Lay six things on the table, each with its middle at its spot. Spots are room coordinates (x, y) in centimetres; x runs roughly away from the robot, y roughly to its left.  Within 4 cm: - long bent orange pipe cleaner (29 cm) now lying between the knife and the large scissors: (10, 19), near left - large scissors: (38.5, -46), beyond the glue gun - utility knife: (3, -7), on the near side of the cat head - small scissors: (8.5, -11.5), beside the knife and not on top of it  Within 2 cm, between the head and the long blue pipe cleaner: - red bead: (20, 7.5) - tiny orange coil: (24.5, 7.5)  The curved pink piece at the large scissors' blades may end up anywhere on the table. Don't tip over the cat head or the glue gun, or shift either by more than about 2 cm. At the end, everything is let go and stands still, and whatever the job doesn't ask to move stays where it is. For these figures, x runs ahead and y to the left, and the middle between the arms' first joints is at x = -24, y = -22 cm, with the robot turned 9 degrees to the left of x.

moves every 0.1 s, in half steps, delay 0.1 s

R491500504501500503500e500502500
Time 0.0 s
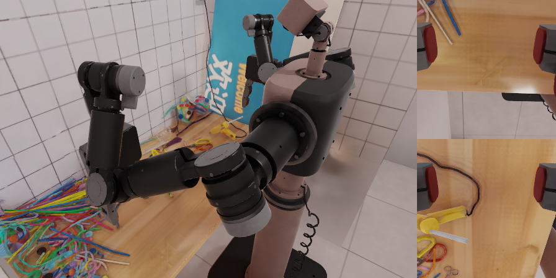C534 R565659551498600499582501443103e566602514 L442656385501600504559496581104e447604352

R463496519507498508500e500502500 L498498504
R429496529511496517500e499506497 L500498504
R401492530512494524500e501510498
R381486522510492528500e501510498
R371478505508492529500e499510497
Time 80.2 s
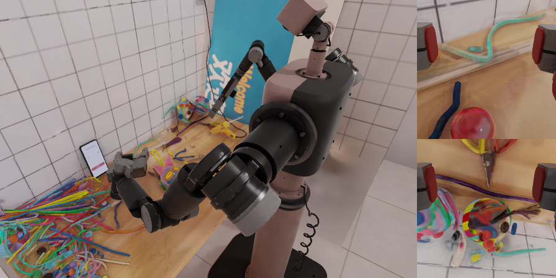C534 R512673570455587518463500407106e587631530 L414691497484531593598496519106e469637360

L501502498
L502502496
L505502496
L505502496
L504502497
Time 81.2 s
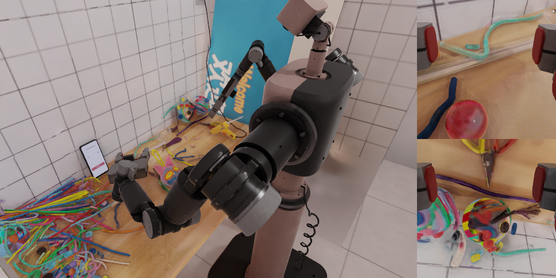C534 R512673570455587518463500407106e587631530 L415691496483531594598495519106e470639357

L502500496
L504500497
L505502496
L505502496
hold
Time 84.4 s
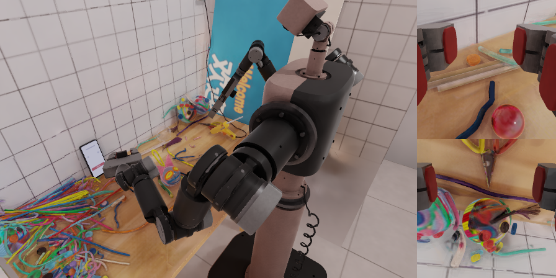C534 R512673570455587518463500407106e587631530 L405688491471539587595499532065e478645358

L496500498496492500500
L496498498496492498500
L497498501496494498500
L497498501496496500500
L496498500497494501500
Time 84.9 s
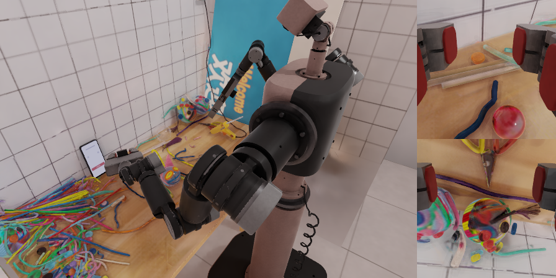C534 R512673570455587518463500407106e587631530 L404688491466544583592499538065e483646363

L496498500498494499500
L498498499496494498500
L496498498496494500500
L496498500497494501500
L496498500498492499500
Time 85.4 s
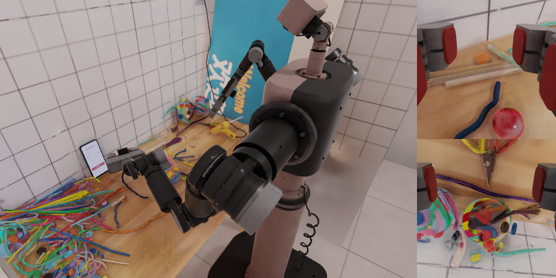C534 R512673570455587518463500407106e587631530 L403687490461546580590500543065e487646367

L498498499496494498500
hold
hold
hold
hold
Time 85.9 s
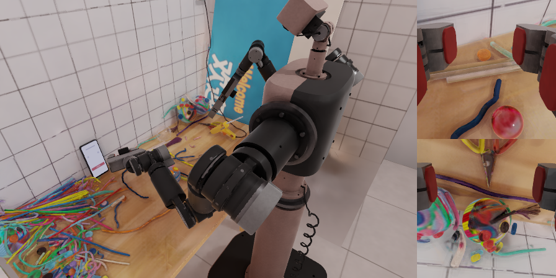C534 R512673570455587518463500407106e587631530 L403688490459548578589499547065e490645370

L496502503499500502468
L493506505500500500468
L492506507
L492504507500502500505
L493504505e480496492
L491504504
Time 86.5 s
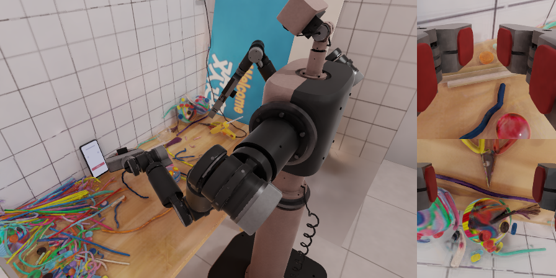C534 R512673570455587518463500407106e587631530 L401689491460548578589499546031e487644370

L492506507
L492506507
L496510503
L499514502
L500510500
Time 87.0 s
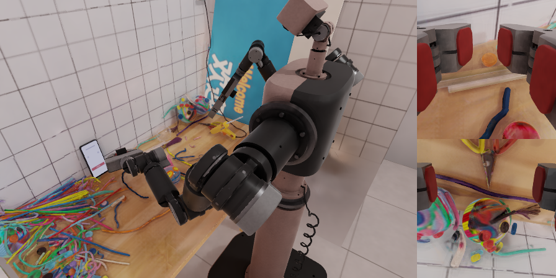C534 R512673570455587518463500407106e587631530 L399691493460548578589500546032e485643370

L501510498e491500491
L500512500e490500493
L500508500
L502502505
L504500509
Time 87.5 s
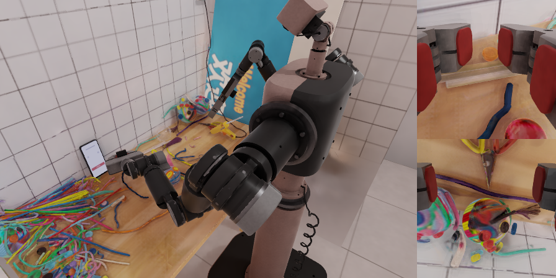C534 R512673570455587518463500407106e587631530 L399694493460548578589499546031e484642369

L503500508
L503500508
L503500508
L503500506
L502498505
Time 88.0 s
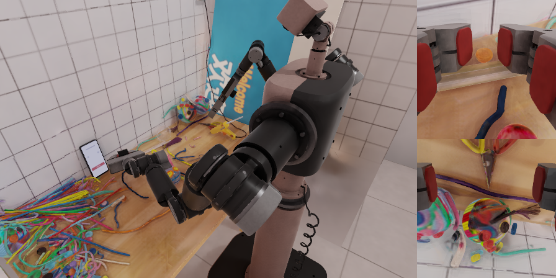C534 R512673570455587518463500407106e587631530 L400694495460548578589500546032e484642371

L500500500
L499502497
L497504496
L497502496e489502490
L500502496
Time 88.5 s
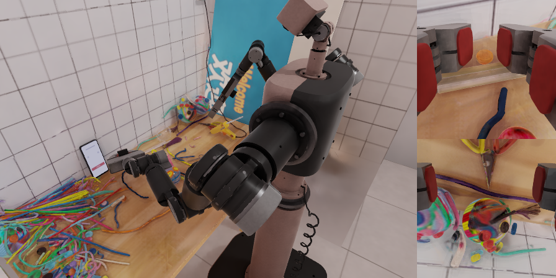C534 R512673570455587518463500407106e587631530 L400694495460548578589499546032e484642371

L500502496
hold
L499502497
L501504498
L501504498
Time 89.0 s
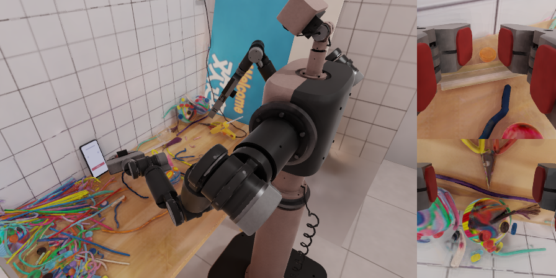C534 R512673570455587518463500407106e587631530 L399694494460547578589499546032e483642369

L501504498
L502504496
L502504496
hold
hold
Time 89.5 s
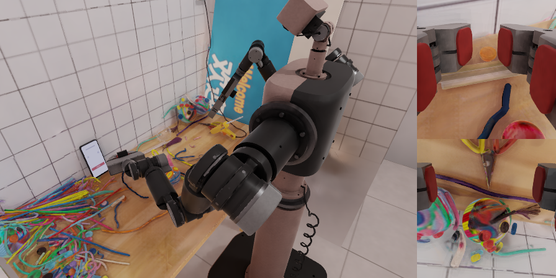C534 R512673570455587518463500407106e587631530 L400694494459547578589499546032e483643369

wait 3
L497492505
L495484509
L498486508
L501496507
L502498505
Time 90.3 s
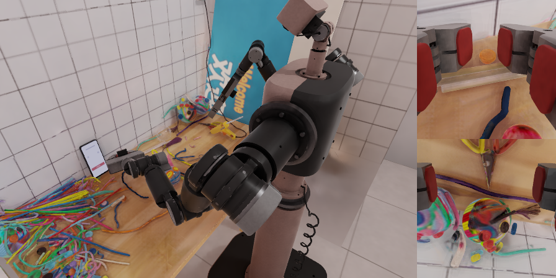C534 R512673570455587518463500407106e587631530 L400694494460548578589500546032e483642369

L501500503
L500502500
L501504498
L501504498
L501502498
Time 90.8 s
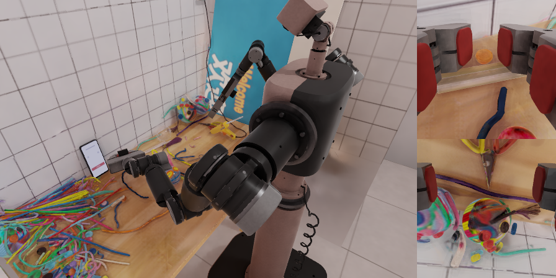C534 R512673570455587518463500407106e587631530 L400694495460548578589500546032e483642370

L501502498
L501502498
L501504498
L501504498
hold
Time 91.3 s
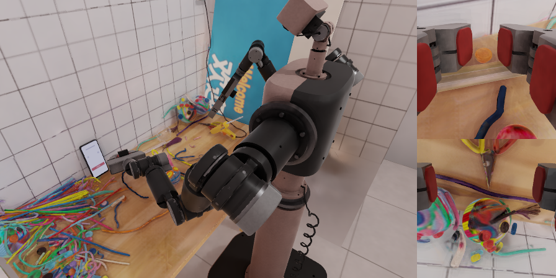C534 R512673570455587518463500407106e587631530 L400694495460547578589499546032e483642370

hold
hold
hold
L499500502500502500485
L499498502500502500485
L498500499
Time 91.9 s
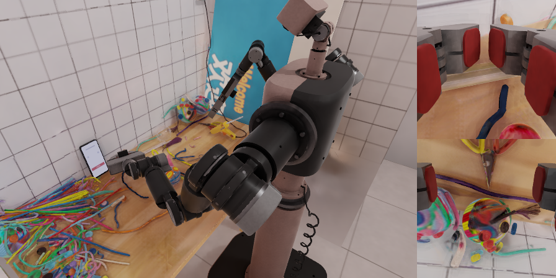C534 R512673570455587518463500407106e587631530 L400695495460547579589499546017e483642369

L501502503
hold
hold
hold
L498500499
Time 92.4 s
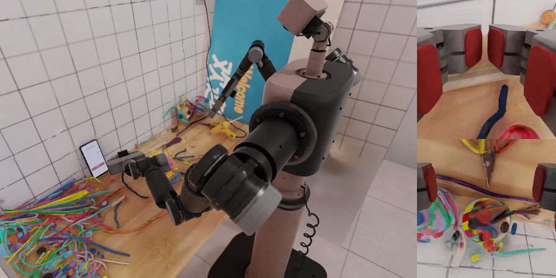C534 R512673570455587518463500407106e587631530 L400695495460547579589499545016e483642369

L501496498
L501494498
L502488496
L505482496
L508468493
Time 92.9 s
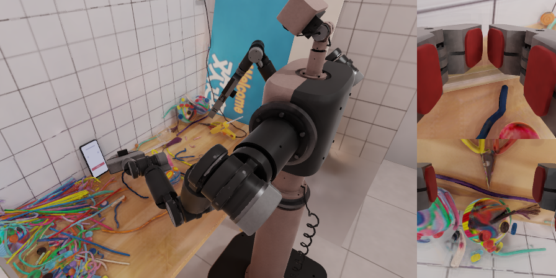C534 R512673570455587518463500407106e587631530 L400693494460548579589500545016e483643369

L509458491
L508456493
L511458492
L506476497
L502494501
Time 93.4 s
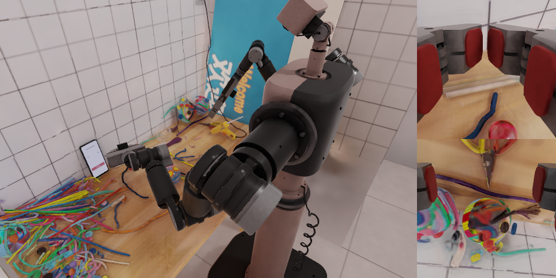C534 R512673570455587518463500407106e587631530 L403683492460547579589500545016e484644367

hold
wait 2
L505502503500504500507
L510502503498508499507
L510502503497510501507
L509500505497510501506
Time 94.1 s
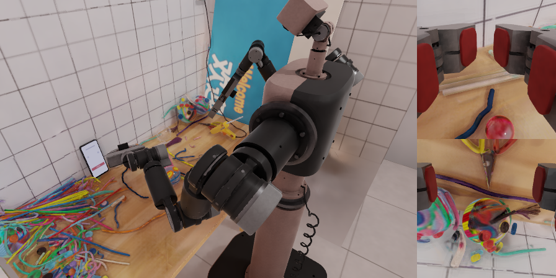C534 R512673570455587518463500407106e587631530 L404684492464549579591500542025e482644365

L509502505498510499508
L509500505500512500508
L510502503500512500507
L508502502500510500506
L504502500
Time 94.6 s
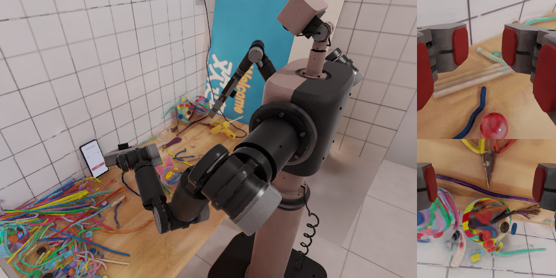C534 R512673570455587518463500407106e587631530 L408684493473550582595500532041e475641362

L504500502500506500508
L507500504500508500506
L508500502500506500500
L506502501500506500507
L505502503500506500506
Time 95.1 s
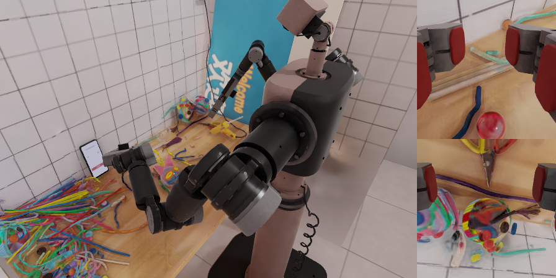C534 R512673570455587518463500407106e587631530 L410685494478550584597499525052e470639360

L504500502500506500500
L504500502
L502500501499502502500
L504500502500504500508
L504500502500504500507
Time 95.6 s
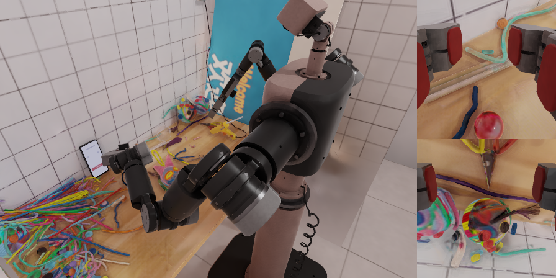C534 R512673570455587518463500407106e587631530 L411685494481550585598500522056e468637360

L502500501500504500500
L505502503
L502500501500504500500
L504500500
L502500501500504500507
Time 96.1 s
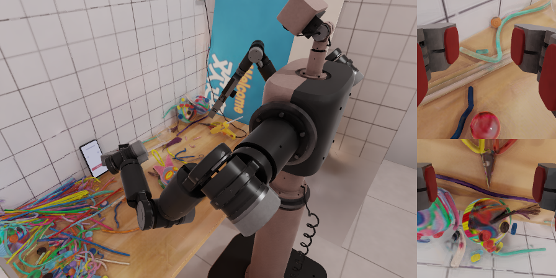C534 R512673570455587518463500407106e587631530 L412685495485550586598499518060e466635359

L504502502500504500506
L502500501502504501500
L504500500
L503500499500502500500
hold
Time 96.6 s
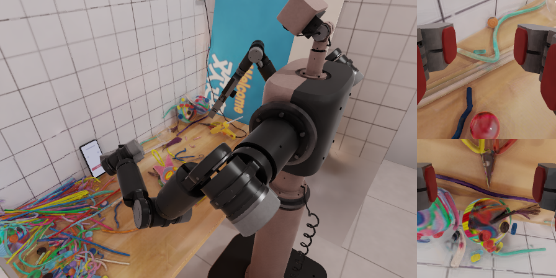C534 R512673570455587518463500407106e587631530 L413685495488549586599500515066e464633359

hold
hold
hold
R494506486499494502500e505508496
R481520450498476504500e509520487
R467532402496456507500e516532477
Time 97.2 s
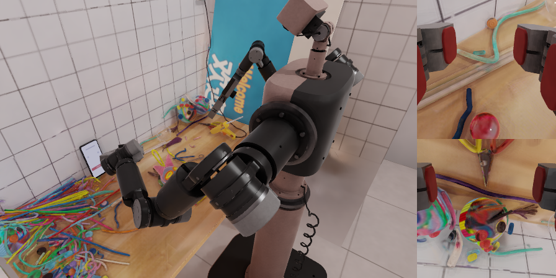C534 R511673567454587516467500405106e588632529 L413685495488549586599500514066e464633359

R464538364495442513500e524544467
R467532337495432518500e530548459
R475518327495432522500e532546456
R483502333495438527500e533542454
R491492356497448528500e533536458
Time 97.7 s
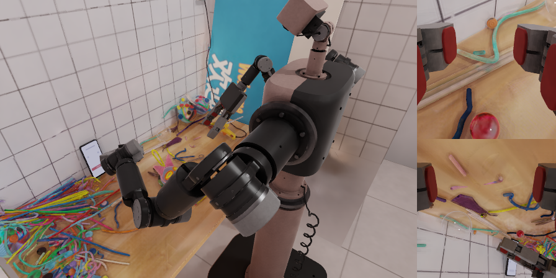C534 R502680527440578481526497404106e595643520 L413685495488549586599500514066e464633359

R499488389497462523500e528528467
R501490437497480514500e517516480
R502496479499492506500e506506492
R502498496
R500500500
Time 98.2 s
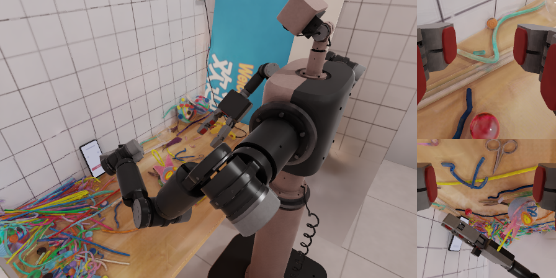C534 R501677507436568465549501413106e600649513 L413685495488549586599500514066e464633359

hold
hold
R501504485499496502500e503504495
R506520445495486504500e520514483
R512536398490474511500e541526469
R521542363483468516500e560534457
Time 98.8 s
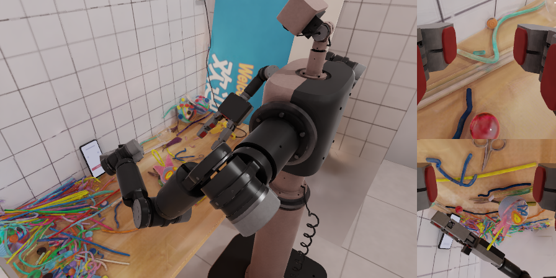C534 R502680499436565458556501417106e603651510 L413685495488549586599500514066e464633359

R532538343478470520500e574534448
R538528344476476521500e580530440
R539516358476482521500e577520443
R536504383476490519500e572512447
R529498414481494515500e554504460
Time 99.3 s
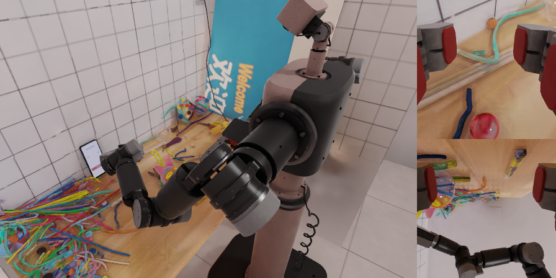C534 R509685459438540433573501432106e621658497 L413685495488549586599500514066e464633359

R518500453489498508500e533502476
R508502484e514500491
hold
hold
hold
